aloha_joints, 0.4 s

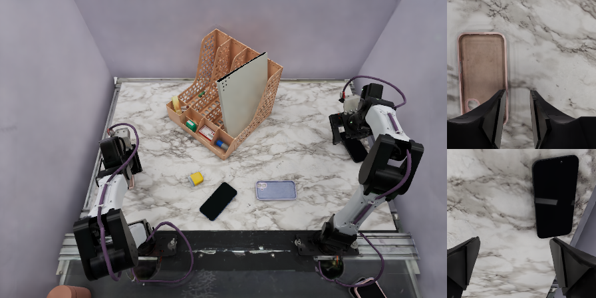R joints -17 105 82 -47 -4 -27, 373 -426 101, 34 -4 -94, 16 -98 10, 85. L joints 17 65 29 -10 5 2, 276 381 74, 69 13 -72, 22 -97 3, 29. Camera -168 52 958, 50 -1 -87, 0 -100 1
[0.302, 1.128, 0.511, -0.172, 0.083, 0.032, 0.34, -0.302, 1.832, 1.435, -0.819, -0.065, -0.478, 1.00]

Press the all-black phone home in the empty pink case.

[0.325, 1.205, 0.454, -0.002, 0.071, 0.057, 0.33, -0.396, 2.090, 1.735, -1.003, -0.101, -0.649, 1.00]
